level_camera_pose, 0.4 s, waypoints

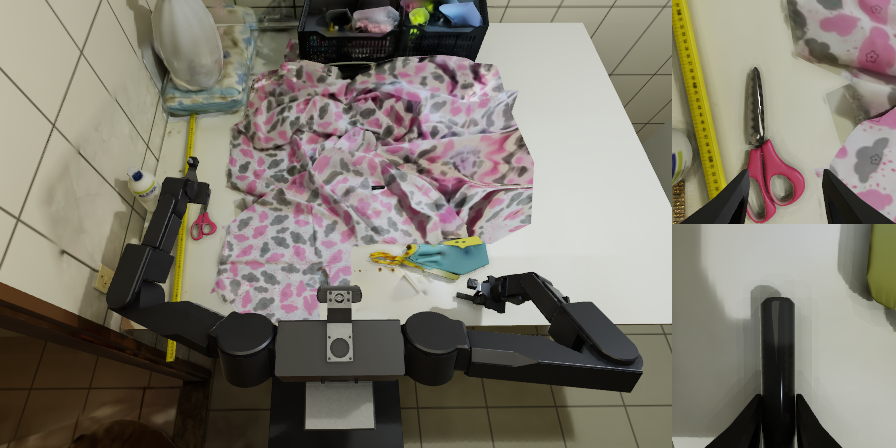R 457 1188 352, -34 93 10, 25 -1 97, 21. L -438 1064 665, 5 90 43, 99 0 -12, 46. Camera 1210, 0 89 46, 100 0 0
R614797338466593510525499597021 L390766416505590543599500488046

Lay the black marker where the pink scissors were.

R616799338467594508524500597000 L391766416505590543599500488046
